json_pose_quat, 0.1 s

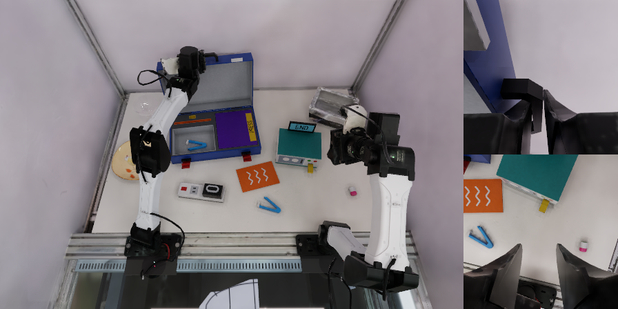R 219 -304 284, 68 18 -71, 25 -97 0, 37. L 660 137 295, 96 11 -25, 24 2 97, 10. Camera -179 -3 962, 50 3 -86, 0 -100 -3
{"right": {"position": [0.219, -0.304, 0.284], "rotation": [0.050, -0.918, -0.118, -0.374], "gripper": 0.037}, "left": {"position": [0.660, 0.137, 0.295], "rotation": [0.409, 0.527, 0.587, 0.458], "gripper": 0.010}}

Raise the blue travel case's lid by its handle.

{"right": {"position": [0.217, -0.303, 0.285], "rotation": [0.048, -0.917, -0.121, -0.378], "gripper": 0.038}, "left": {"position": [0.666, 0.141, 0.284], "rotation": [0.396, 0.537, 0.596, 0.447], "gripper": 0.007}}
